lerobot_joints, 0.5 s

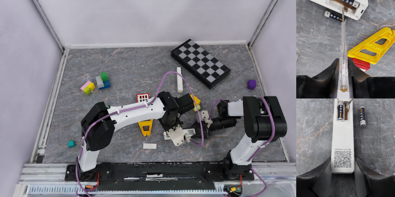R joints -1 99 33 -40 -68 -107, 181 -162 18, -10 93 -37, 99 10 0, 36. L joints -64 114 93 -64 -3 86, 213 -34 96, 9 -6 -99, -49 87 -10, 13. Camera -164 13 955, 49 3 -87, 0 -100 -3
{"right_j1.pos": -0.7, "right_j2.pos": 99.2, "right_j3.pos": 33.0, "right_j4.pos": -40.4, "right_j5.pos": -67.6, "right_j6.pos": -107.4, "right_grip.pos": 43, "left_j1.pos": -64.1, "left_j2.pos": 113.6, "left_j3.pos": 93.0, "left_j4.pos": -64.0, "left_j5.pos": -3.1, "left_j6.pos": 86.4, "left_grip.pos": 16}

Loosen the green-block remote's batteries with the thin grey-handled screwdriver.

{"right_j1.pos": -0.6, "right_j2.pos": 99.2, "right_j3.pos": 33.2, "right_j4.pos": -40.6, "right_j5.pos": -66.3, "right_j6.pos": -106.9, "right_grip.pos": 11, "left_j1.pos": -64.3, "left_j2.pos": 113.4, "left_j3.pos": 91.3, "left_j4.pos": -61.8, "left_j5.pos": -3.1, "left_j6.pos": 86.1, "left_grip.pos": 0}
